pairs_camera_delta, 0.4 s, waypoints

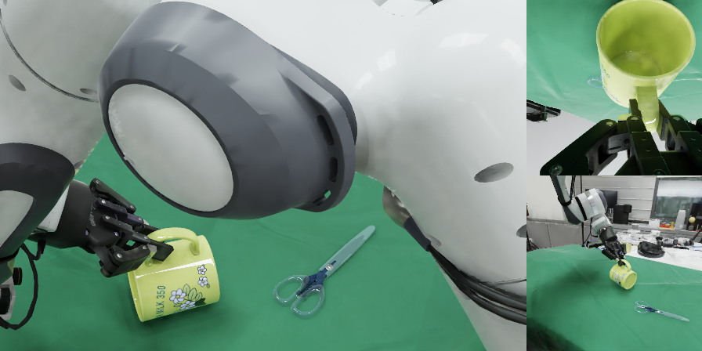R -121 79 936, 70 32 64, -33 -65 68, 18. Camera 813, 0 -73 -69

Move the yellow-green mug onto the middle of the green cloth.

position x=-4 y=-3 z=+8 rotation rx=+0.1 ry=+0.8 rz=-1.3 grip=-18
